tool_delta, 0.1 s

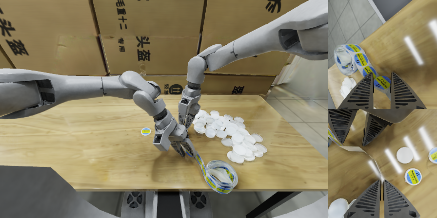R 107 518 487, -10 99 -12, -87 -3 49, 7. L 112 527 342, 51 85 -12, -76 51 40, 46. Base. Camera 564, 0 62 79, 100 -1 0

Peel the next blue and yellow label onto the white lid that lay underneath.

R500500500500500500501 L497501502499499498501
